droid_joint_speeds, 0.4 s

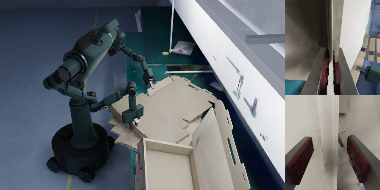R joints 159 -125 75 75 -21 -118 -126, 379 -182 64, 2 1 -100, -51 -86 -1, 35. L joints -89 -56 102 -133 -47 34 -59, 349 318 68, 56 -65 -52, 37 -37 85, 4. Camera 910 -1477 1277, -28 78 -56, 94 34 0

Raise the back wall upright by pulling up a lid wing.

[0.15, 0.02, 0.21, -0.09, 0.11, -0.09, 0.08, 0.58, -0.21, 0.18, 0.06, 0.11, -0.21, -0.01, 0.15, 1.00]
